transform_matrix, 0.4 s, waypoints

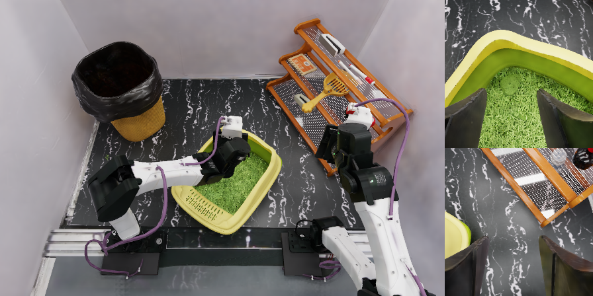R 221 -310 273, 83 -18 -53, -22 -98 0, 55. L 304 -18 154, 91 -15 -40, -16 -99 1, 57. Camera -185 3 956, 50 1 -86, 1 -100 -1
right matrix: 0.512 -0.220 0.830 0.221 -0.120 -0.975 -0.185 -0.310 0.851 -0.005 -0.526 0.273; gripper: 0.055
left matrix: 0.393 -0.157 0.906 0.304 -0.056 -0.988 -0.147 -0.018 0.918 0.007 -0.397 0.154; gripper: 0.057

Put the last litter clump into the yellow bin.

right matrix: 0.512 -0.220 0.830 0.221 -0.119 -0.976 -0.185 -0.310 0.851 -0.005 -0.526 0.273; gripper: 0.056
left matrix: 0.239 -0.062 0.969 0.325 -0.164 -0.986 -0.022 -0.018 0.957 -0.154 -0.246 0.059; gripper: 0.058
